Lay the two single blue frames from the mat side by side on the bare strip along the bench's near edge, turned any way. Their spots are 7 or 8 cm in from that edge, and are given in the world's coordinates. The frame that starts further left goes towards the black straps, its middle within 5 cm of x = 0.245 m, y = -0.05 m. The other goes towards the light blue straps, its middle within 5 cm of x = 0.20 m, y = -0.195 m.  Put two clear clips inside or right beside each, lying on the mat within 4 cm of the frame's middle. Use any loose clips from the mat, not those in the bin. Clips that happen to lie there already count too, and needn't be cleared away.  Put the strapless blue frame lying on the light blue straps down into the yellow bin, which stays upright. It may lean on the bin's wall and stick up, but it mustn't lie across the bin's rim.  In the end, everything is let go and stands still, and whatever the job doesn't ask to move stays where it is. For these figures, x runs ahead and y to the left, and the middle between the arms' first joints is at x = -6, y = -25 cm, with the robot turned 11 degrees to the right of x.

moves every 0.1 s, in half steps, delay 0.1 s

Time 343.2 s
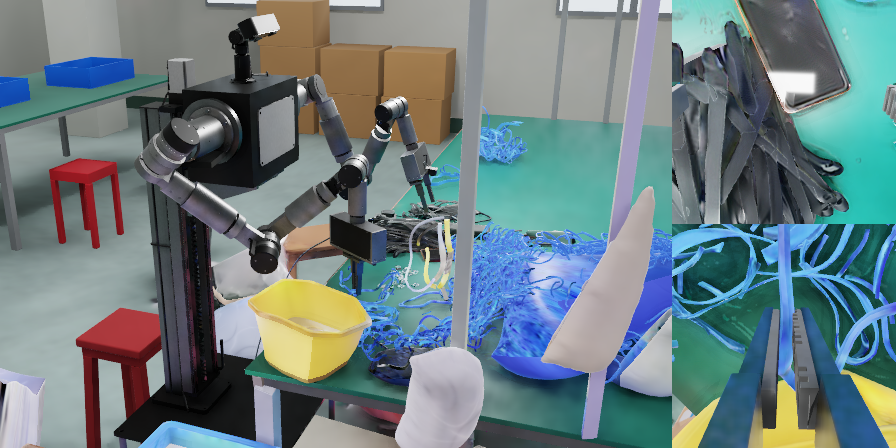C520 R514686655500600500560500420006e462653654 L574674779531595490469500405092e522660805

R503482503
R503476503
R501484501
R501484501
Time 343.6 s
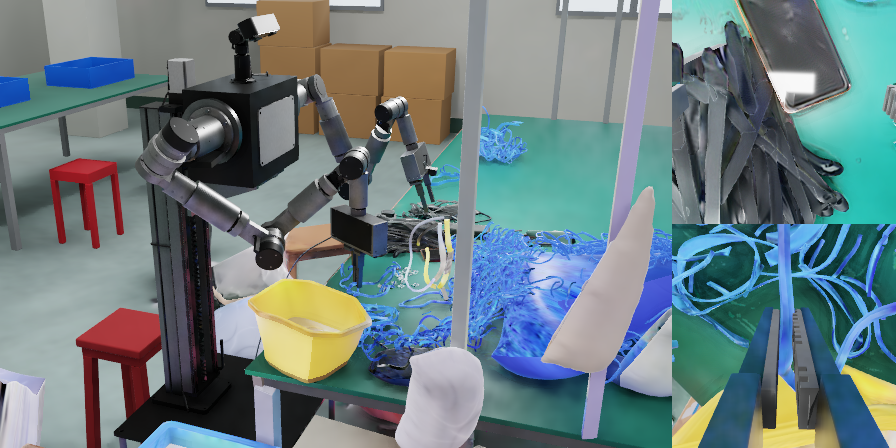C520 R515682656501600500560500420006e464651654 L574674779531595490469500405092e522660805

R503476503
R503482503
R501482501
R501476501
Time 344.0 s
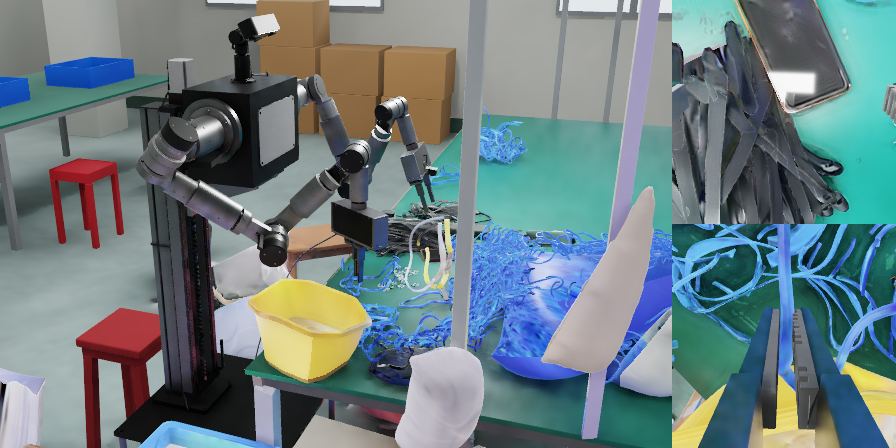C520 R515678656500600500560500420006e466649654 L574674779531595490469500405092e522660805

R501484501
R500496500
hold
hold
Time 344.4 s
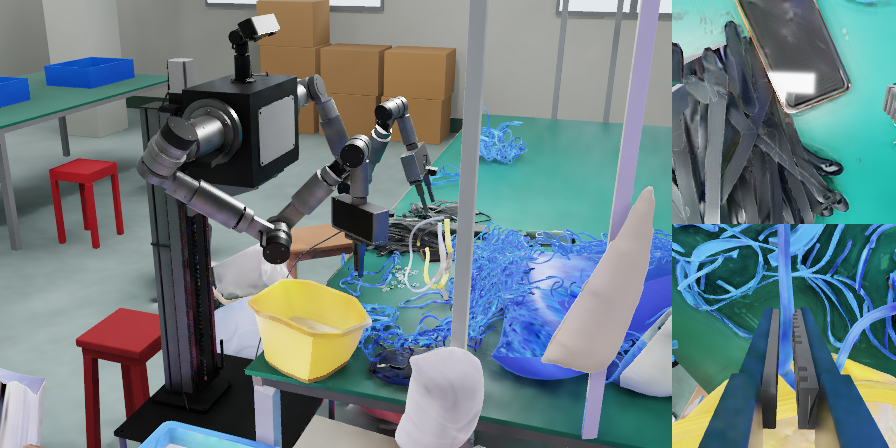C520 R515676656501600500560500420006e467648654 L574674779531595490469500405092e522660805

R499498496499504499495e499500501
R491494484497516497495e494504508
R480488469497530494495e486506515
R466486456499542493495e479510522
R449488446499554493495e475510526
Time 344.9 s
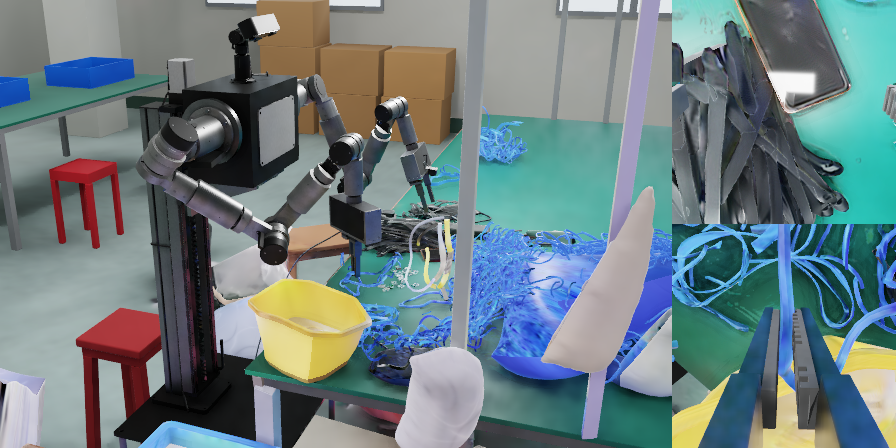C520 R512674651504600498546496411006e465648657 L574674779531595490469500405092e522660805

R432492443499564496495e472510528
R416496446501568499495e470510530
R405502454504568502495e472508528
R400506464507566505495e472506525
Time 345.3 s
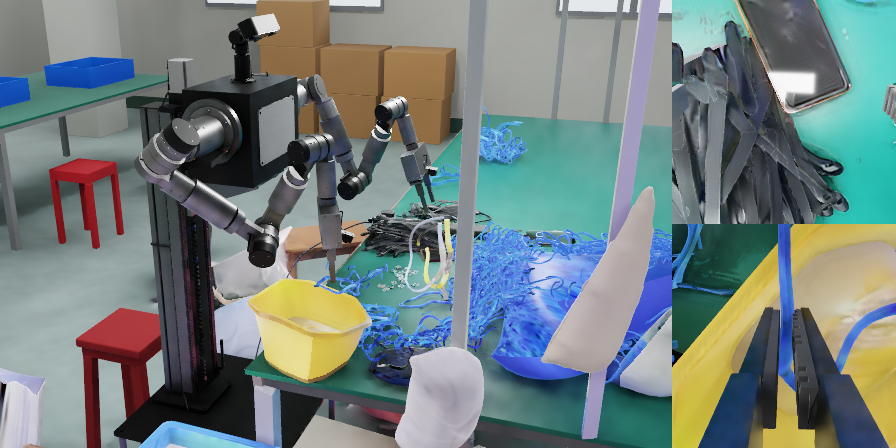C520 R494673638505600496494496400006e459651663 L574674779531595490469500405092e522660805

R408508478508558506495e478504520
R428506489505544506495e482502516
R455504495503526503495e488502511
R485502498501510501495e496500504
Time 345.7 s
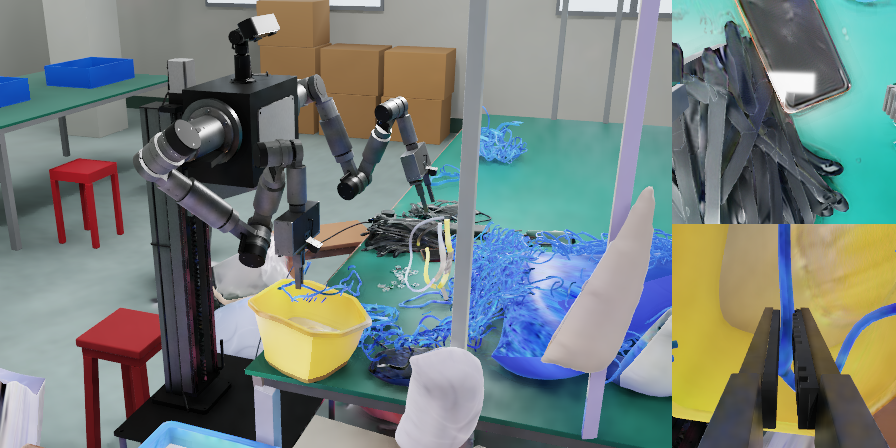C520 R479674635501600499462499408006e455651666 L574674779531595490469500405092e522660805

hold
hold
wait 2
R500512500
R500524500
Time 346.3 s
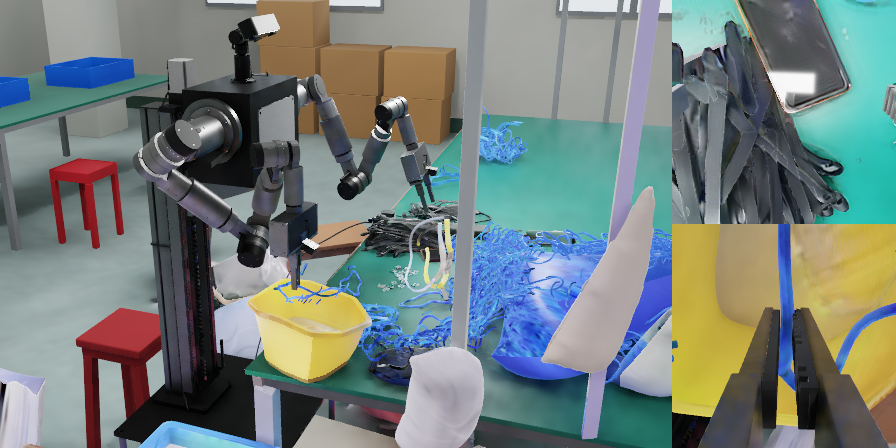C520 R478674635500600500460500408006e454652667 L574674779531595490469500405092e522660805

R499528501
R499526501e475504520
R499528501e475504517
R500528500
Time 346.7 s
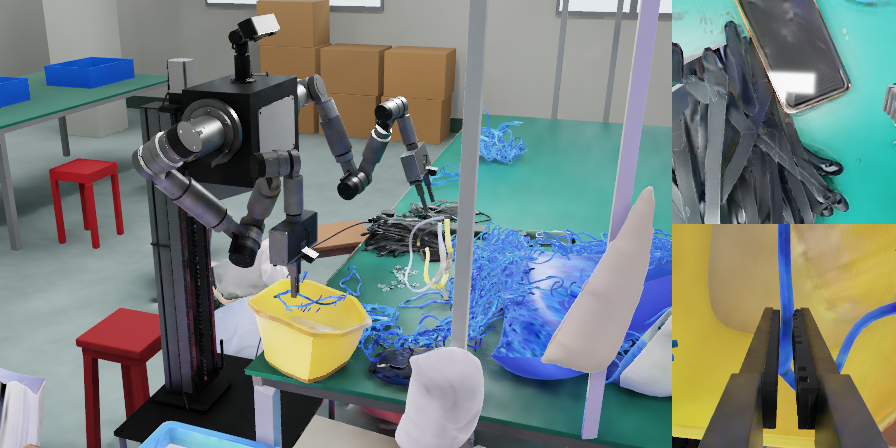C520 R478681635500600500460500408006e448653670 L574674779531595490469500405092e522660805

R500528500
R499528501
R499528501e474518492
R500528500e474522486
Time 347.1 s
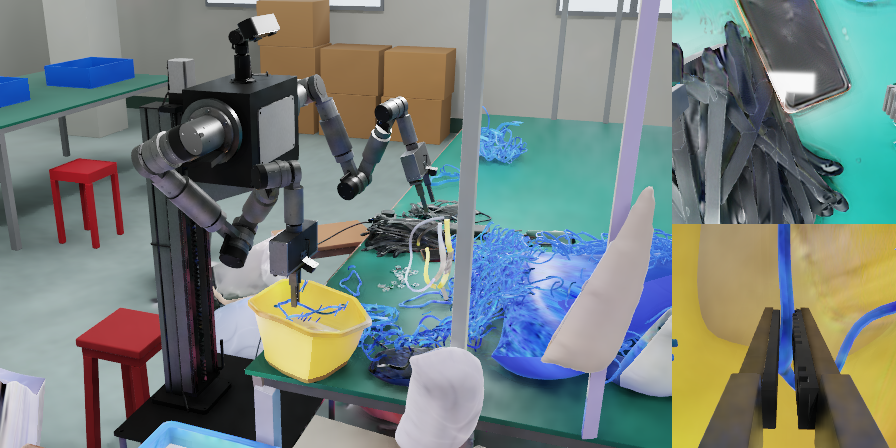C520 R478687635500600500460500408006e444655672 L574674779531595490469500405092e522660805

R499528499
R499528499
R500528500
R499528501e474520486
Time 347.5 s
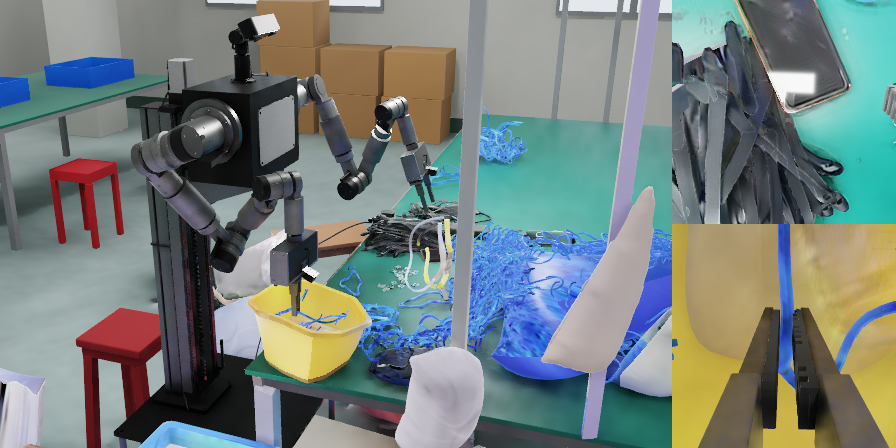C520 R478693635500600500460500408006e439658671 L574674779531595490469500405092e522660805

R499526501e474522480
R499522499
R499512499500500500519
R499504499500500500519
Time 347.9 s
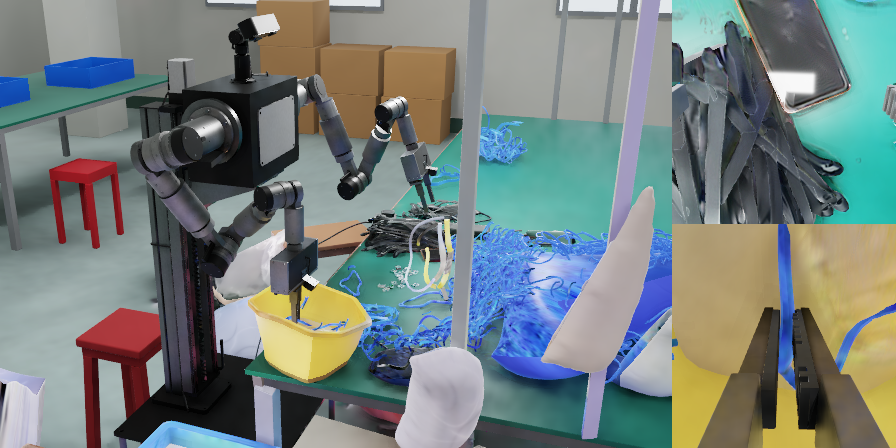C520 R478697635500600500460500408012e435660669 L574674779531595490469500405092e522660805

R500500500500500500512
hold
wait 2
R500488500
R500476500
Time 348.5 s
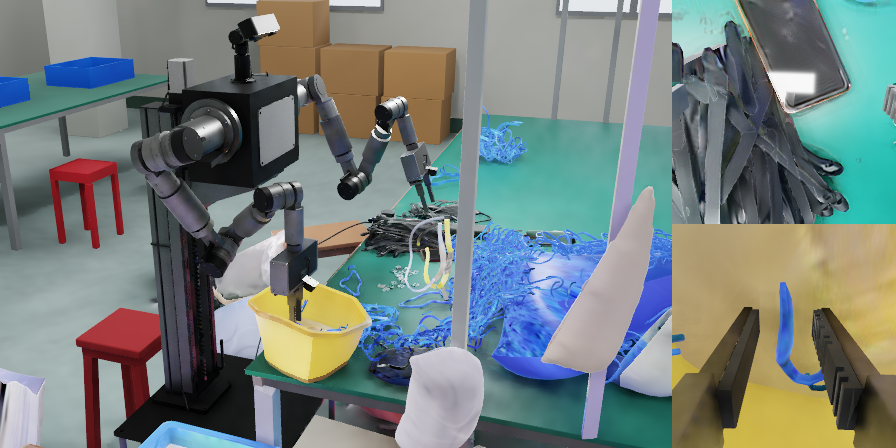C520 R478697635500600500460500408024e435660669 L574674779531595490469500405092e522660805

R501482499e511506482
R501482499e511506482
R500476500
R500482500
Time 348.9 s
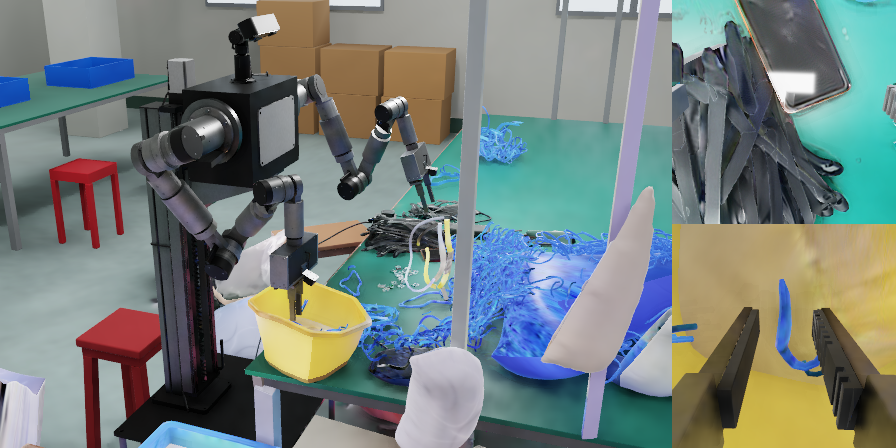C520 R478692635500600500460500408024e439660666 L574674779531595490469500405092e522660805

R500482500
R500476500
R501482499
R501482499
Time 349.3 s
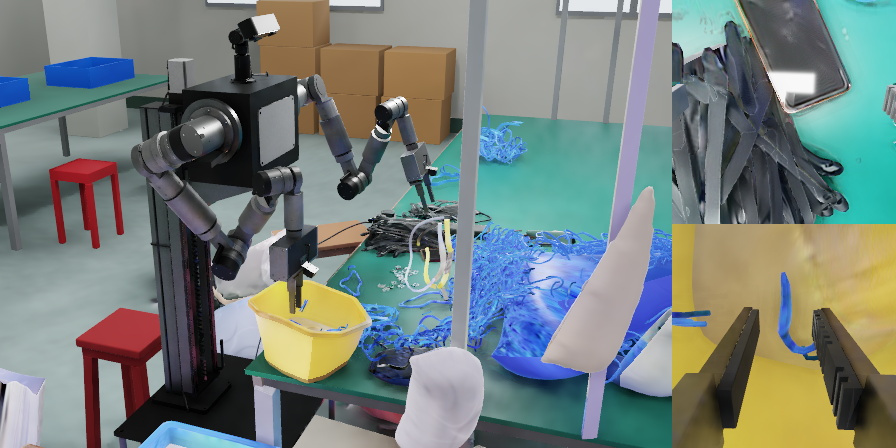C520 R478688635500600500460500408024e442660665 L574674779531595490469500405092e522660805

R500476500e521484511
R501482499e515484519
R501482501
R501476501
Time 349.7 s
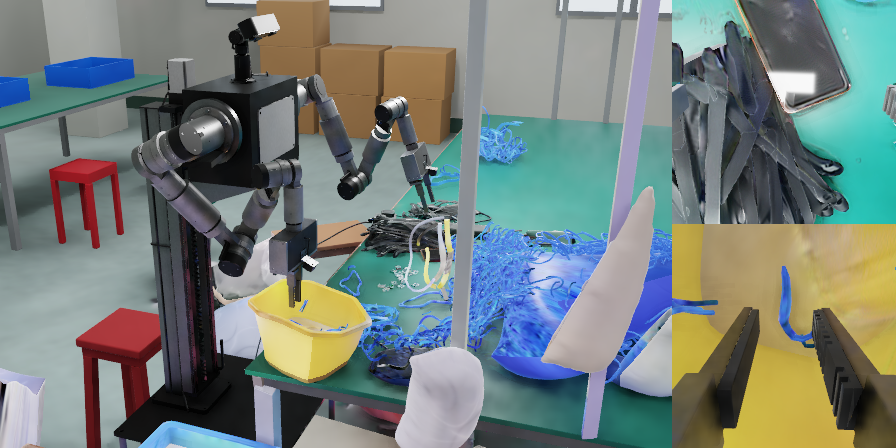C520 R478684635500600500460500408024e445657666 L574674779531595490469500405092e522660805

R501482501
R500482500499500499515e515484514
R500476500500500500515e520478517
R501482501500500500507
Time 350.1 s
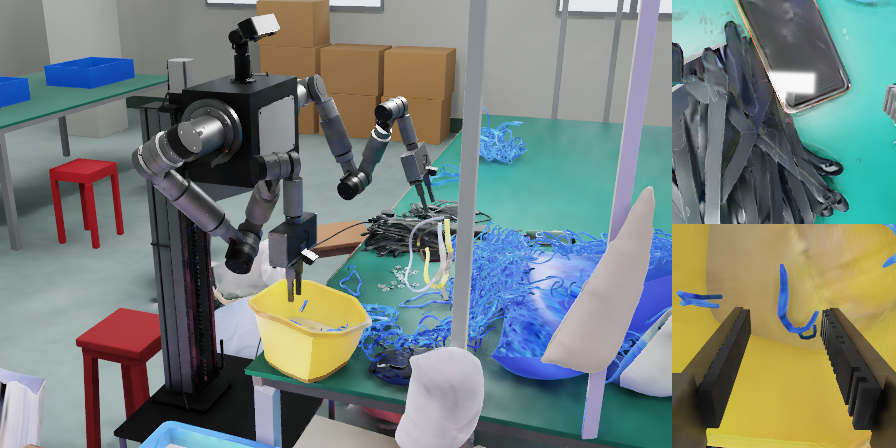C520 R478680635500600500460500408035e449655666 L574674779531595490469500405092e522660805

R501480499500500500516
R500474500500500500516
R501482499500500500508e515478519
R500494500e504482526
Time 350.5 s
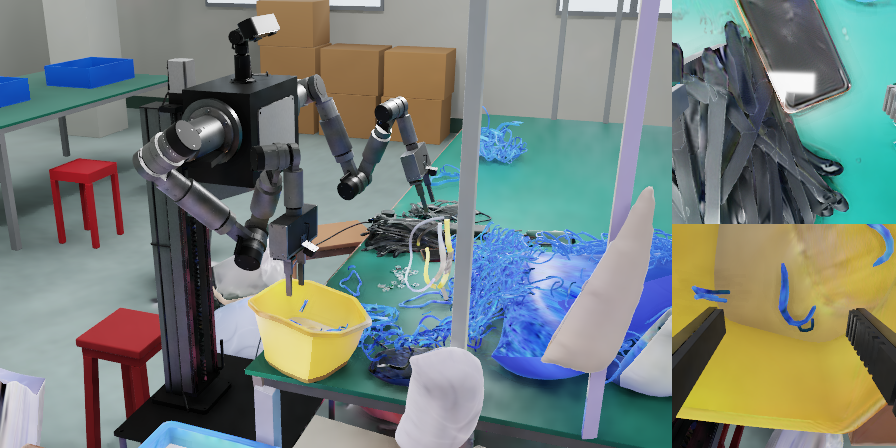C520 R478675635499600500460500408055e453653666 L574674779531595490469500405092e522660805

hold
hold
hold
L502506490499498501500e499500496
L503522462498494504500e495502480
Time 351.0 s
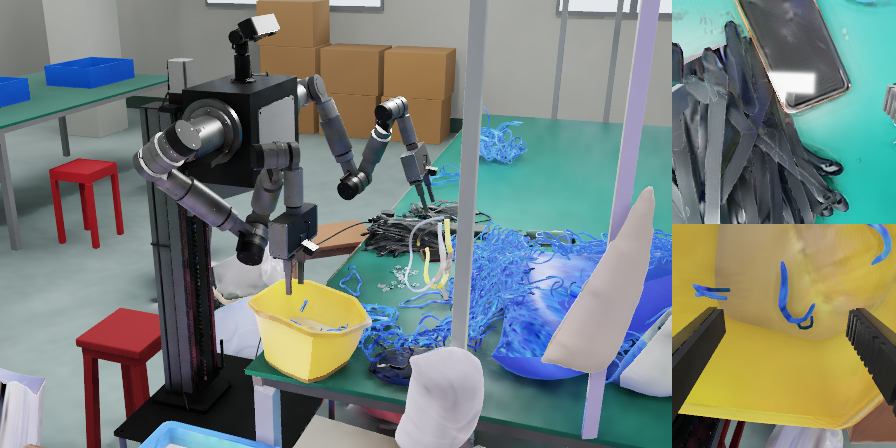C520 R478675635499600500460500408055e454651669 L574675778530595489469499405092e522660804

L501540426500490508500e492504459
L499554394499488511500e488504441
L493564364501486510500e483502427
L485564346503486503500e476500417
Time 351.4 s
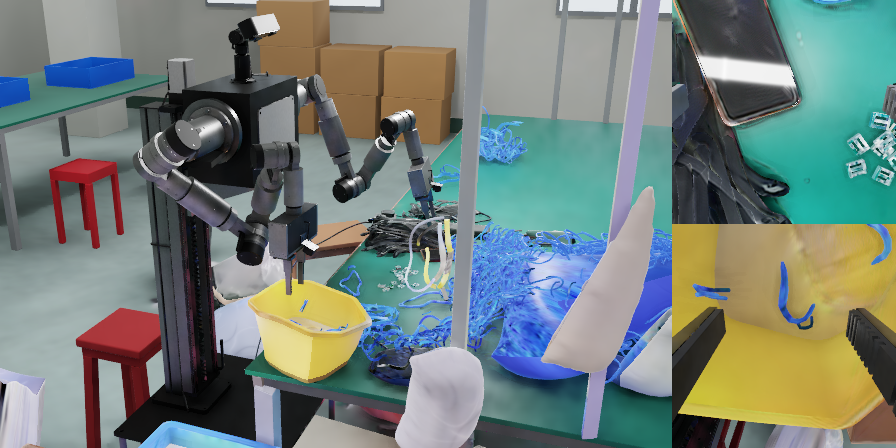C520 R478675635499600500460500408055e454651669 L574686757524597492479497402092e519661792

L476560336503488497500e472496412
L471548333503492492500e471490413
L465534338502496485500e470486416
L465518351498498480500e470484425
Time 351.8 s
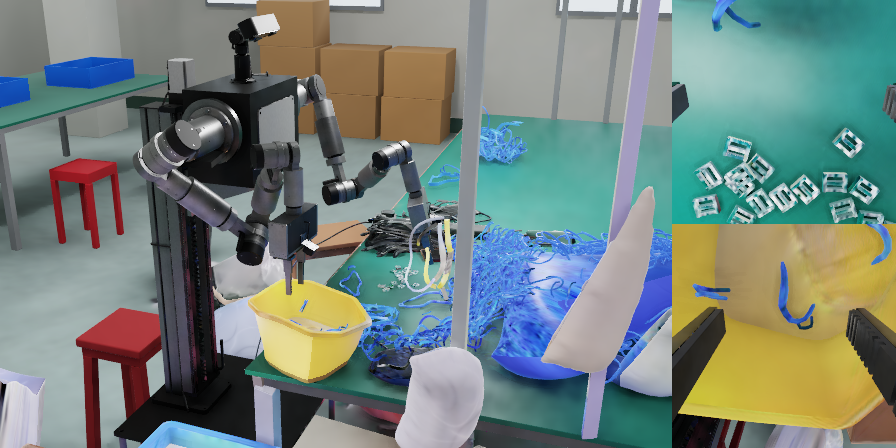C520 R478675635499600500460500408055e454651669 L569696726529596496486500401092e514660777

L470506374497500481500e474482438
L475498404497502484500e480484451
L485496444498502489500e487490471
L494498478e495496488
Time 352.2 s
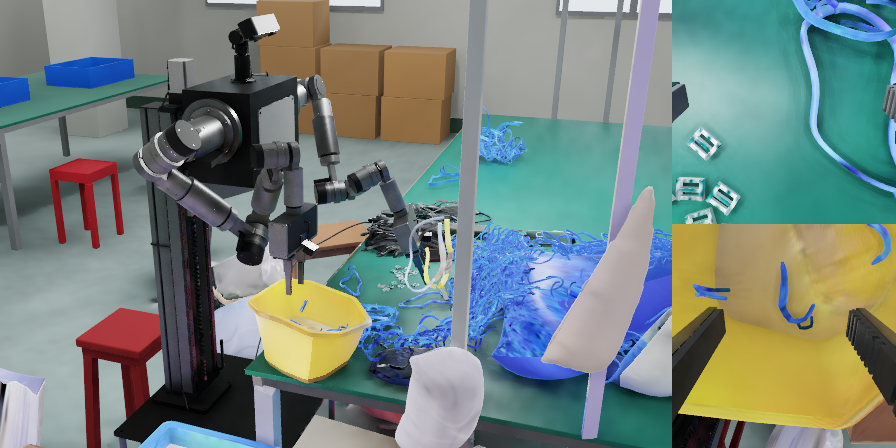C520 R478675635499600500460500408055e454651669 L563697701542591494485500401092e509657765

L499500496
hold
hold
hold
L503508497501498504479
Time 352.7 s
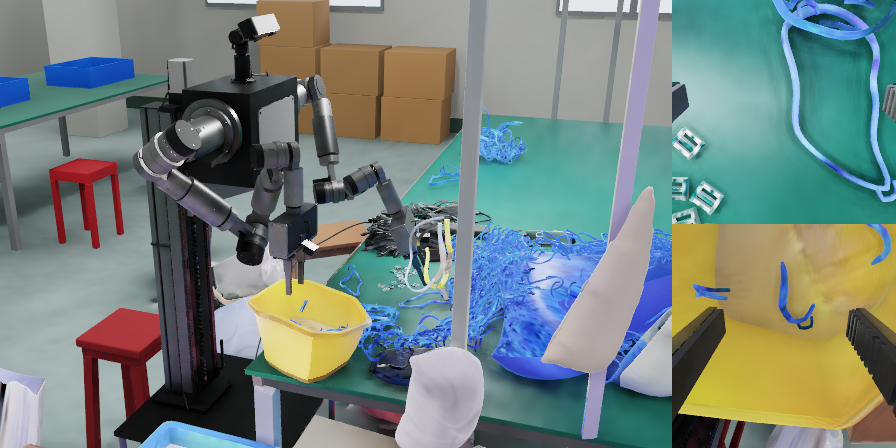C520 R478675635499600500460500408055e454651669 L563697700542591494485500401092e509656764

L505516493501498507479
L505518493501500507468
L505518493501500507477
L506520495500500508466
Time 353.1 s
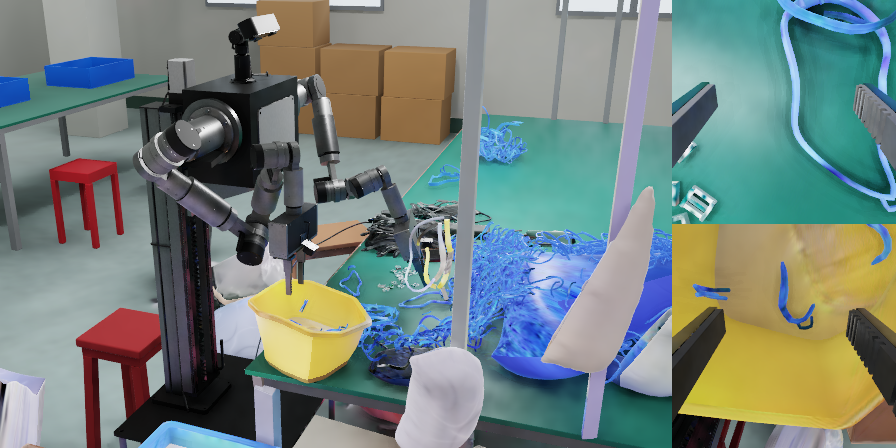C520 R478675635499600500460500408055e454651669 L564702700538593496487501401060e509655763

L503520494500500508476
L502520496502500509481
L500518497502500509491
L501522499500500503495
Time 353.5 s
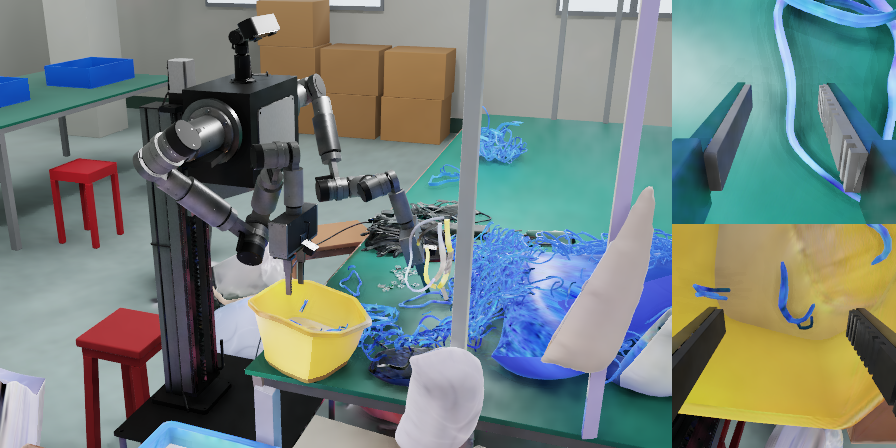C520 R478675635499600500460500408055e454651669 L564706699531595497487501401029e511654762

L501526499
L500516500
L499512501
L500512500
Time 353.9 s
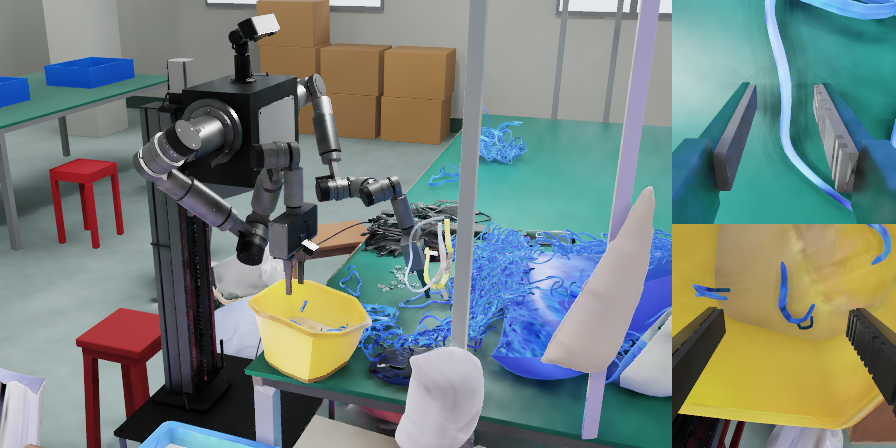C520 R478675635499600500460500408055e454651669 L564709698531595496487500401027e511654762

L500506500501500501473
L500502500501500501473
L500500500500500500483
hold
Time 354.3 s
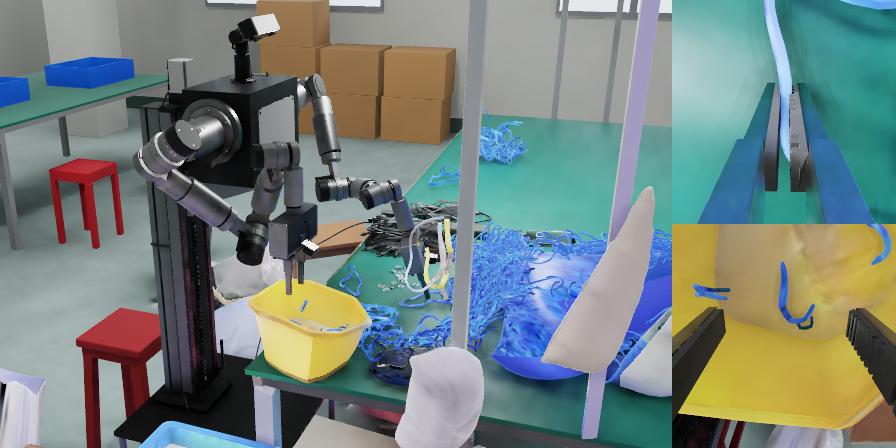C520 R478675635499600500460500408055e454651669 L564711699531595497487501401004e510654762

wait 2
L496492501
L491486502
L487488504
L483492508
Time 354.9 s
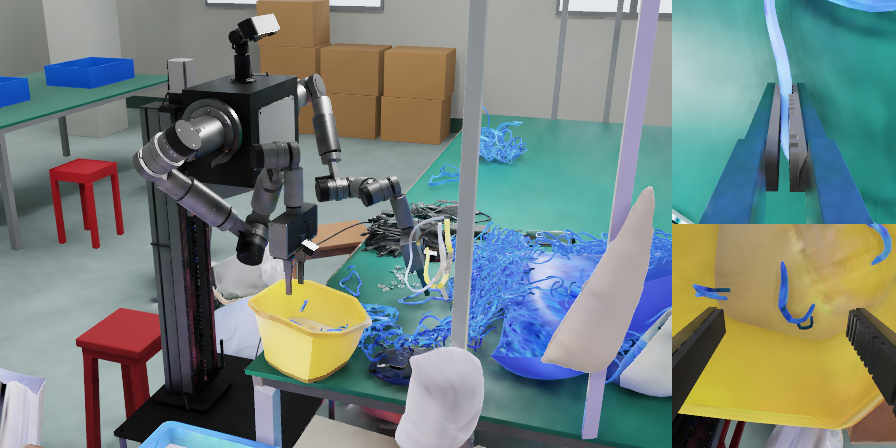C520 R478675635499600500460500408055e454651669 L563709699531595496487501401004e510654762

L480496507
L483500508
L488500505
L488500505
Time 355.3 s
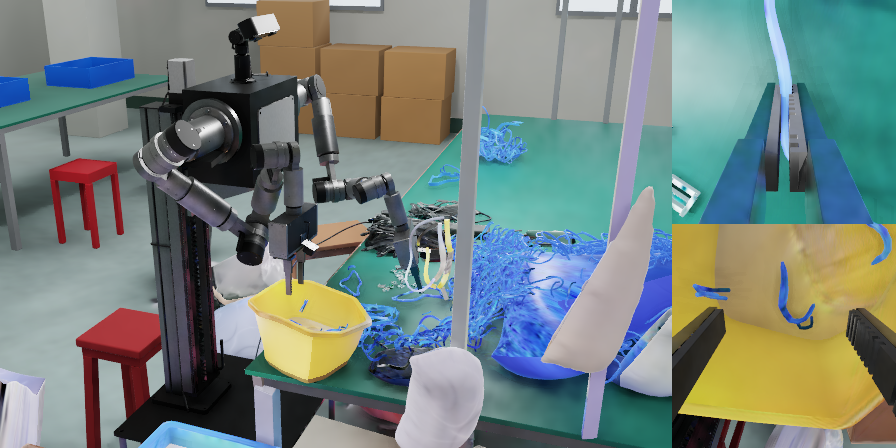C520 R478675635499600500460500408055e454651669 L559708700530595496487500401004e508656763

L488498505
L487498504
L488498505
L487492506
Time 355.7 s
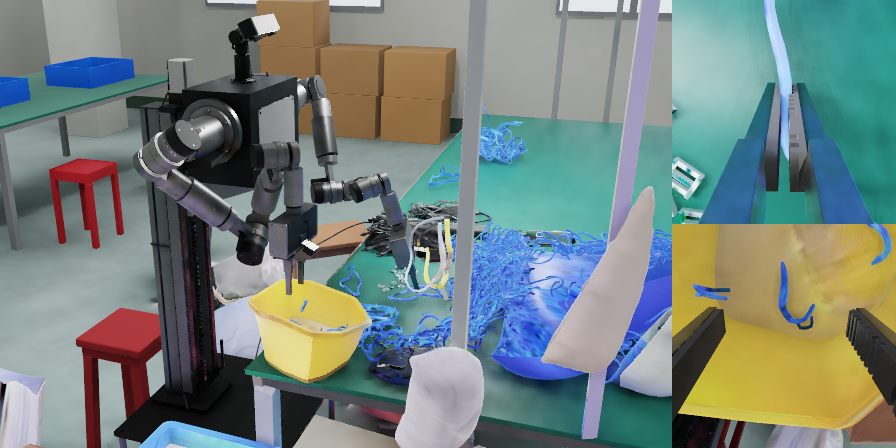C520 R478675635499600500460500408055e454651669 L557707701530595496487500401004e506657764

L481486506
L486480505
L493478504
L497486500
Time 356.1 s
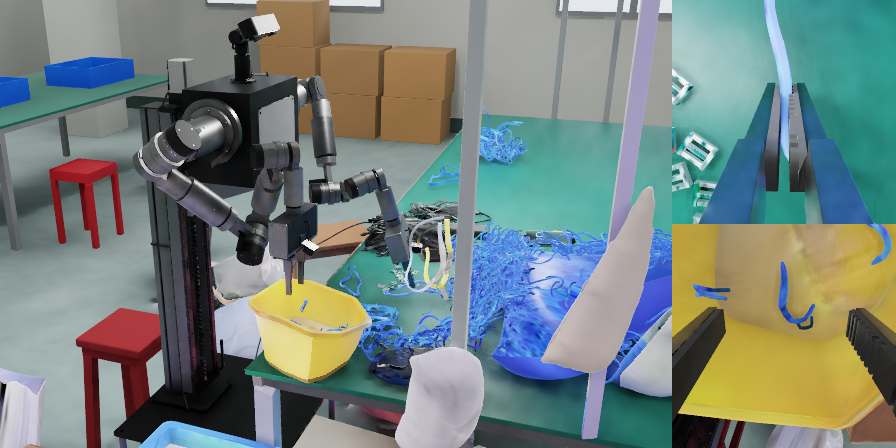C520 R478675635499600500460500408055e454651669 L554705703530595497487501401004e505658764

hold
hold
hold
L497500508499496499497e491506505
L486504532497486497497e470522514
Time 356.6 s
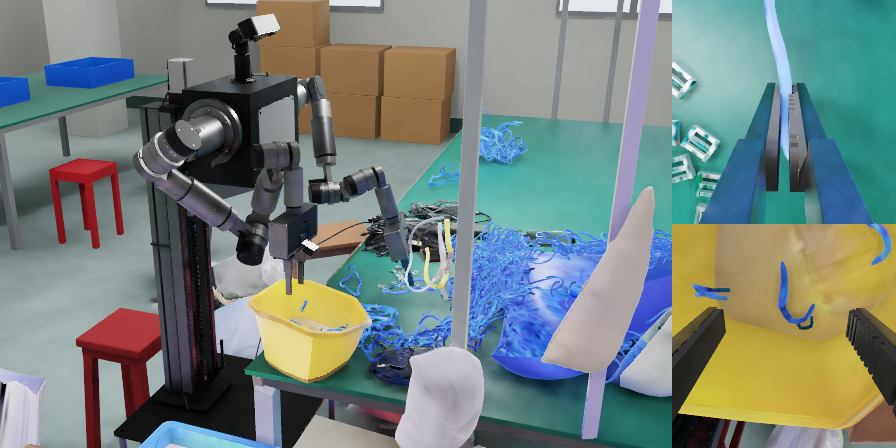C520 R478675635499600500460500408055e454651669 L554703703531595496488500401004e502659765

L470508565496474498497e441538527
L454512601496460498497e413546538
L439514633497448500497e394546547
L428514656499442501497e384538551
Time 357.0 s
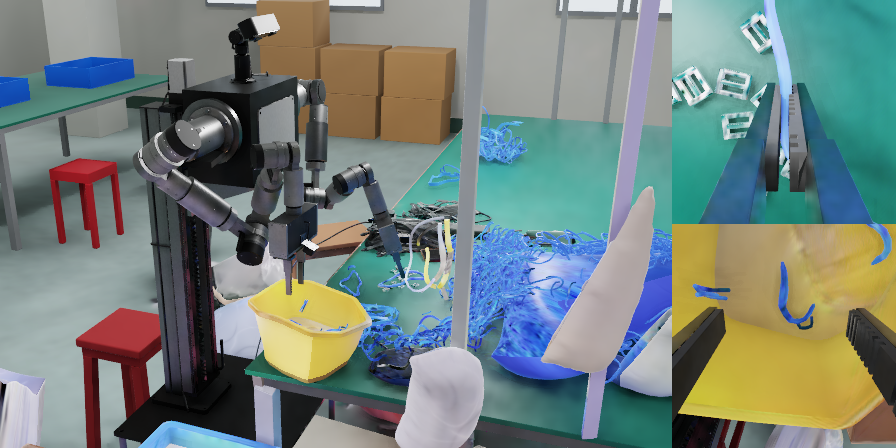C520 R478675635499600500460500408055e454651669 L546704723533594502516497401004e488666771

L419512664501440504497e386526549
L414510661504440507497e396514545
L425506632505452506497e416506535
L452502578503472503497e449502521
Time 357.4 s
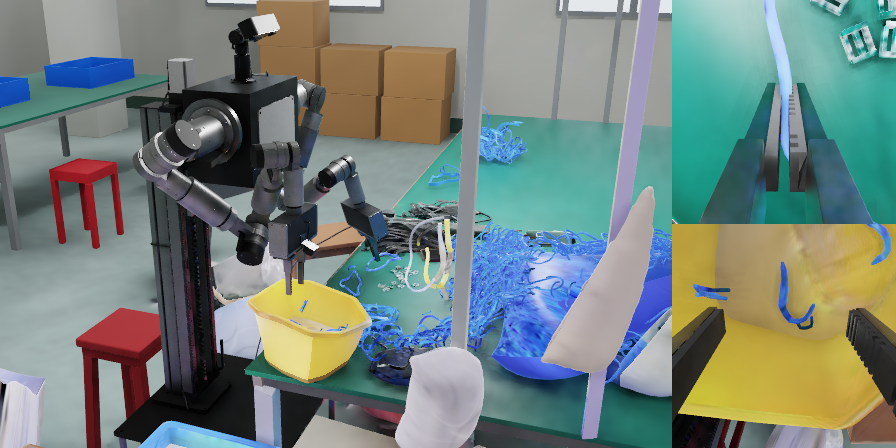C520 R478675635499600500460500408055e454651669 L529705755527595517555500416004e469670779

L480502529501490501497e481500509
L497502506
hold
hold
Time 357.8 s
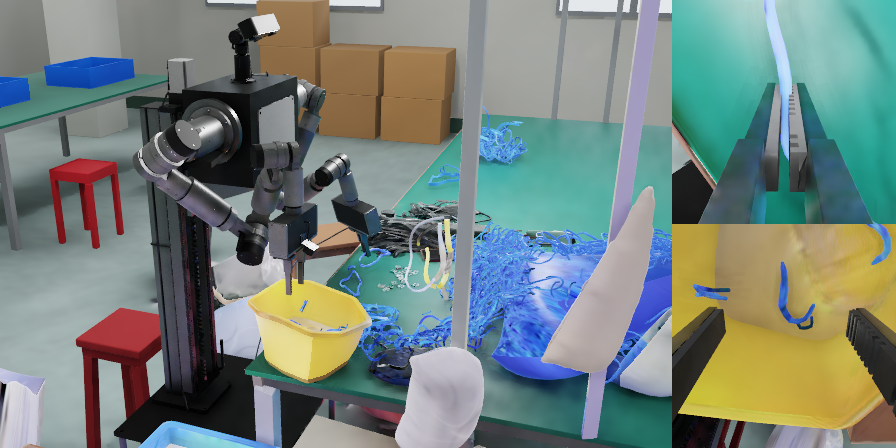C520 R478675635499600500460500408055e454651669 L526706759525595519559500419004e464670782

hold
L500510500
L500522500
L500518500
L497514500
L500512500
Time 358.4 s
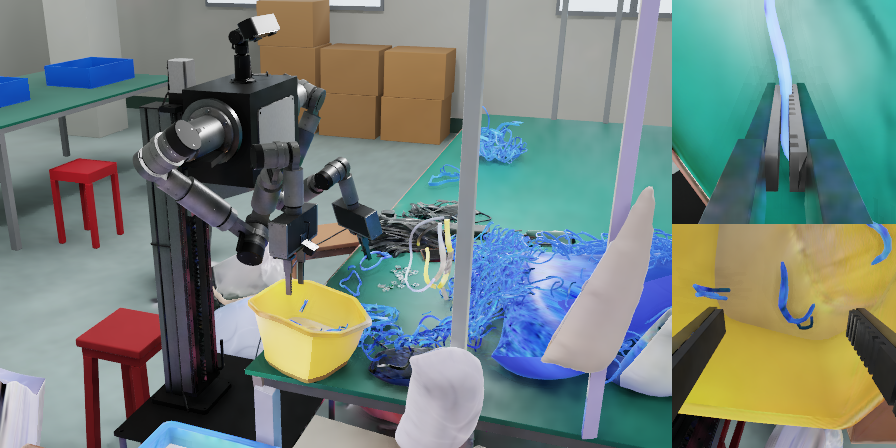C520 R478675635499600500460500408055e454651669 L527709759526595519559500419004e463671783

L500508500500500500522
L500502500500500500522
L499500501500500500514
hold
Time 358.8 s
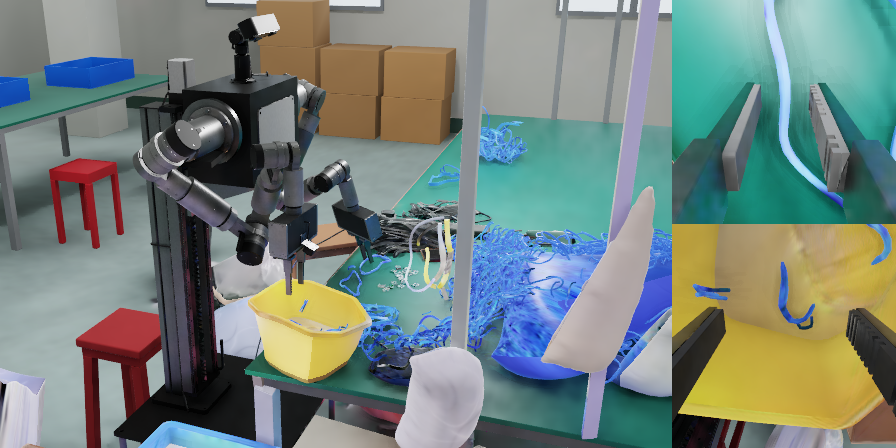C520 R478675635499600500460500408055e454651669 L527710759526595519559500419025e462671784

hold
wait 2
L500488500
L500476500
L501482499
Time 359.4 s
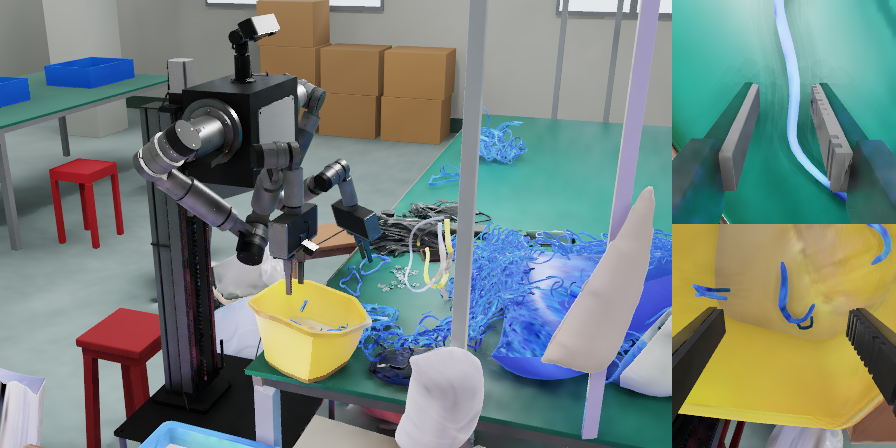C520 R478675635499600500460500408055e454651669 L526709760525595519559501419025e462671783

L501482499
L500474500
L500480500
L500482500
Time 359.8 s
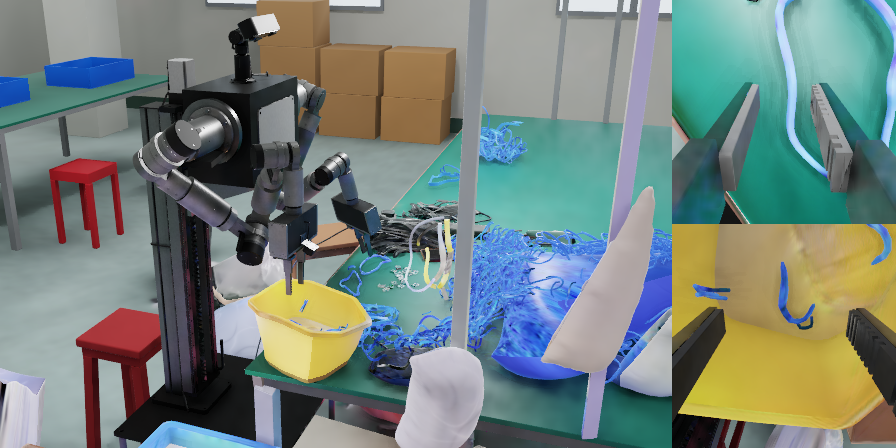C520 R478675635499600500460500408055e454651669 L526704759525595519559501419025e464670780

L500476500e504494478
L501482499e501494480
L500494500
hold
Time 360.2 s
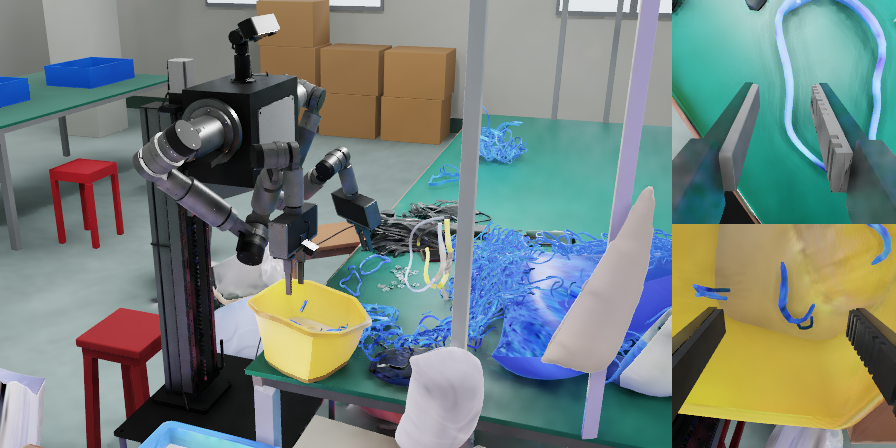C520 R478675635499600500460500408055e454651669 L526701759525595519559500420025e465669778

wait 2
L507500493e509498495
L528504477e529498485
L553508455499498501500e554494473
L574510439497498503500e577488463
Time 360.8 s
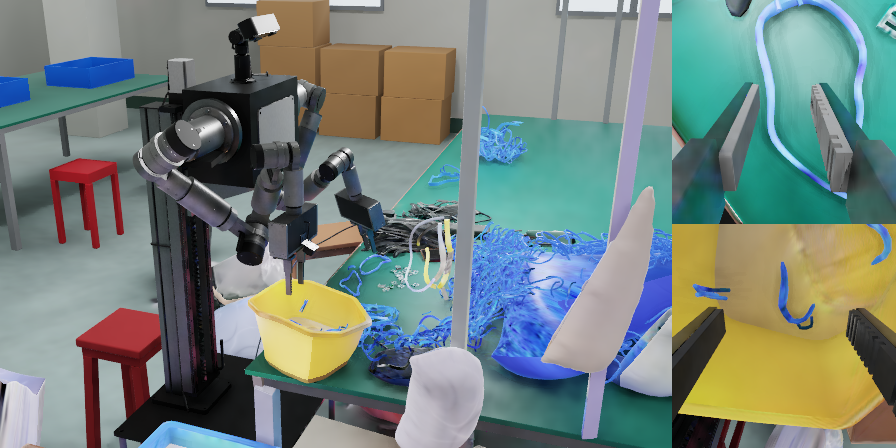C520 R478675635499600500460500408055e454651669 L532702755525595519559501420025e472668775

L583510428494496505500e589480458
L582508421490492509500e596470454
L577504418486490515500e596460451
L568496414484490518500e592452452
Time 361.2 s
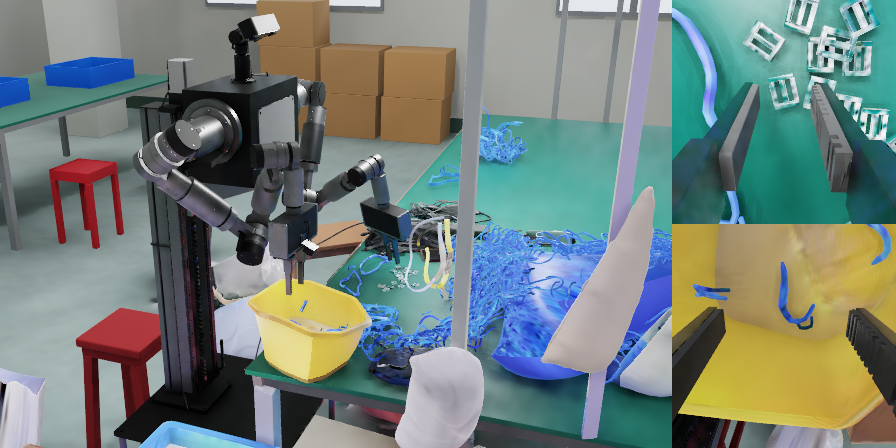C520 R478675635499600500460500408055e454651669 L549705739516598514564501423025e490663766

L553490415481490520500e583448458
L537484424482490519500e567450464
L523482439485492516500e548458473
L512486462490494509500e529474485
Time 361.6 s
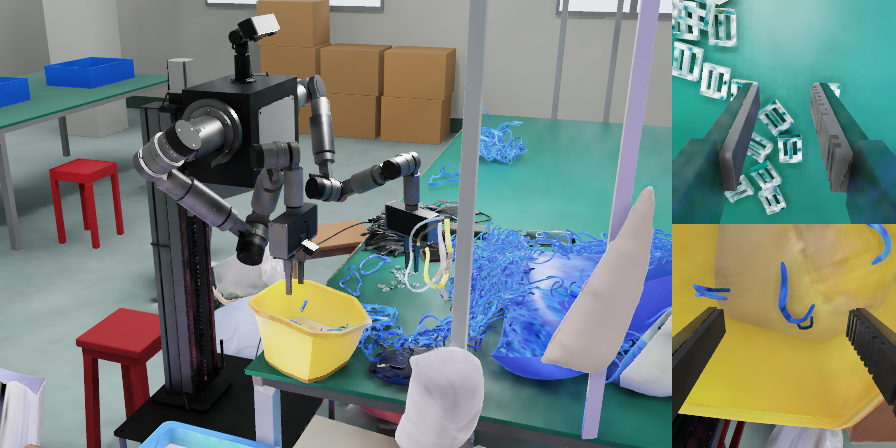C520 R478675635499600500460500408055e454651669 L556703725503600504569501427025e503655759

L504494486e512490495
hold
hold
hold
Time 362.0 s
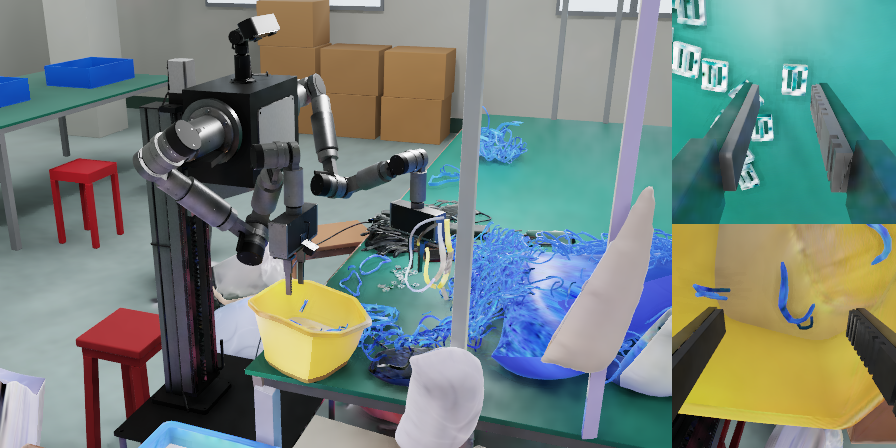C520 R478675635499600500460500408055e454651669 L558701721501600500570500429025e506652757

hold
L503510497500504500500
L505518493500506500500
L503522494500506500500
L503524497500506500500
L501524499501506501500e512508519
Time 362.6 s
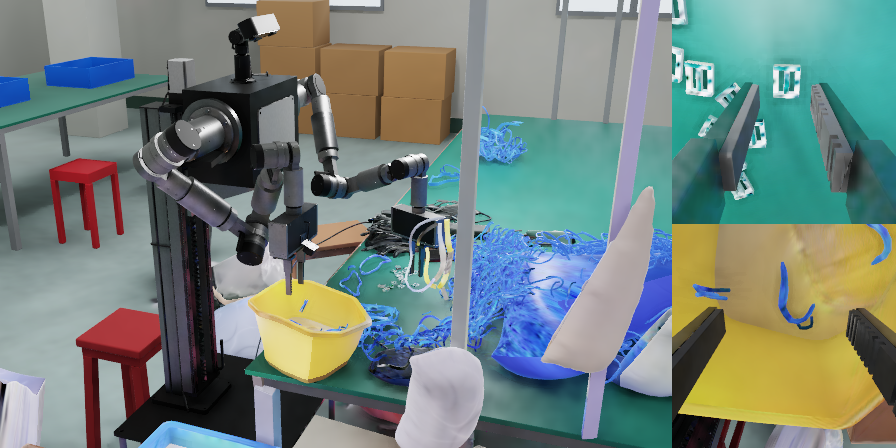C520 R478675635499600500460500408055e454651669 L558706720500600500567500426025e507653759

L500522500500506500500e513510521
L501524501
L501526501
L500514500
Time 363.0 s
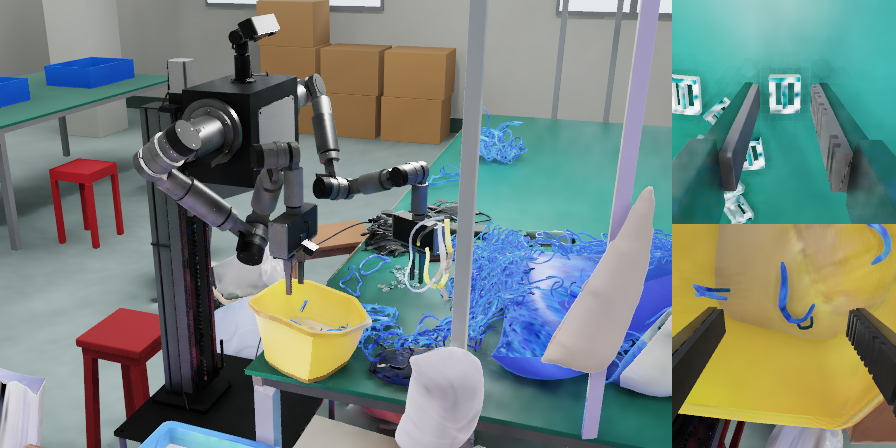C520 R478675635499600500460500408055e454651669 L559710720500600500565500424025e508654761

L500508500
L500510500
L500508500500500500475
L500502500500500500475
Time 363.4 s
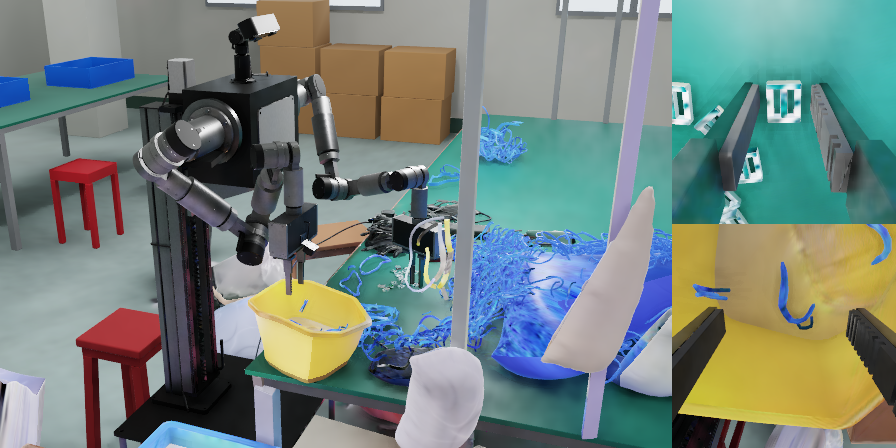C520 R478675635499600500460500408055e454651669 L559712720500600500565500424020e507655762

L500500500500500500486
L500500500500502500486
L500500500500502500486
L500488500
L500476500
L500482500
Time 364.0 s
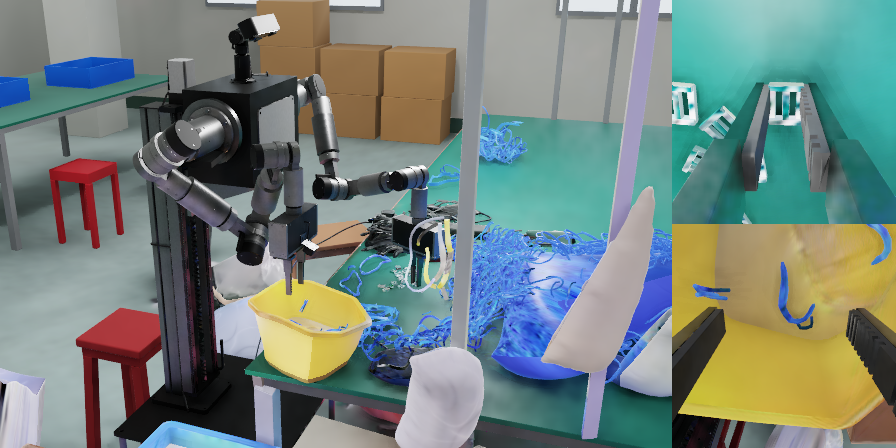C520 R478675635499600500460500408055e454651669 L558712720500600500565500424014e508655762

L500482500
L500476500e515494502
L500482500e515496505
L500482500
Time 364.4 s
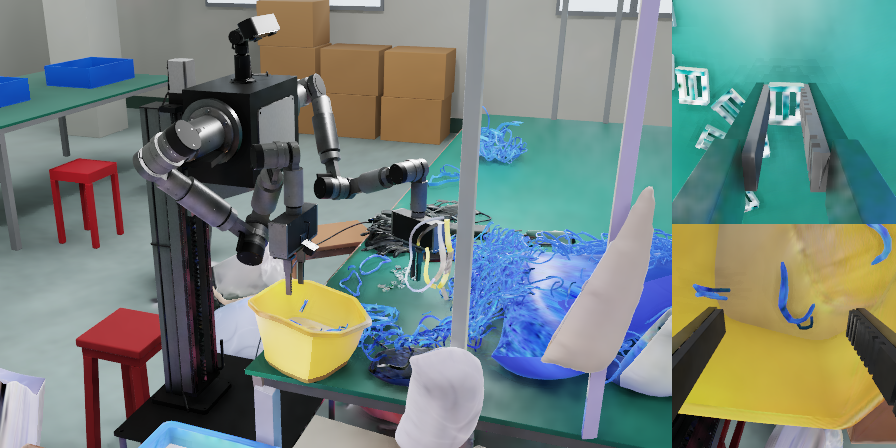C520 R478675635499600500460500408055e454651669 L558707720500600500565500424014e509654761

L500476500
L501482499
L501492499
hold
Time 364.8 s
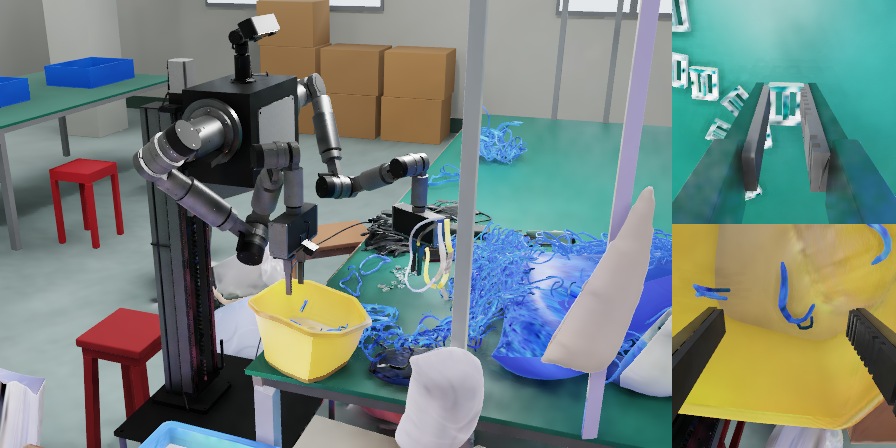C520 R478675635499600500460500408055e454651669 L558704720500600500565500424014e510653761

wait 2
L490502498503506500490e496502501
L463506498504524499490e481514506
L428508495504544496490e464530514
L396512492504560499490e449538521
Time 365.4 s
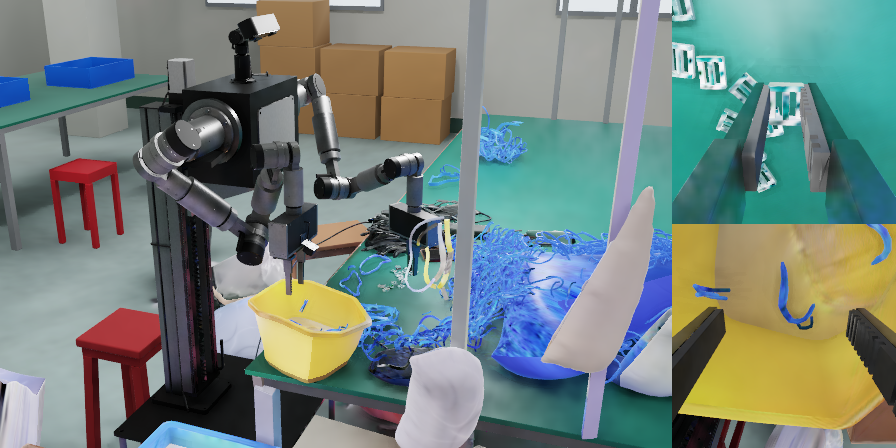C520 R478675635499600500460500408055e454651669 L553703719502600502555501416014e507655762

L370512490503572500490e441540524
L356506492500574503490e435538523
L361502496498566504490e438530521
L383500498497554506490e448522517
